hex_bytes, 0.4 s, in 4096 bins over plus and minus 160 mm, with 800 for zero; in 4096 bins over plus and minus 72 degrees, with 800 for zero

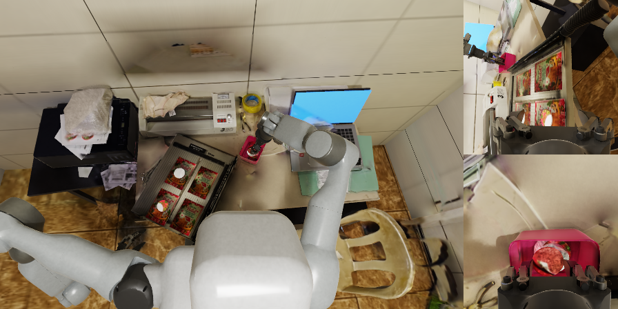R 121 1190 551, -19 98 9, -44 0 -90, 52. L -353 1106 112, 58 52 63, -22 84 -50, 89. Camera 1234, 1 92 40, 100 -1 0

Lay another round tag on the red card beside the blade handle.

80480355080080080074E800800800800800800012
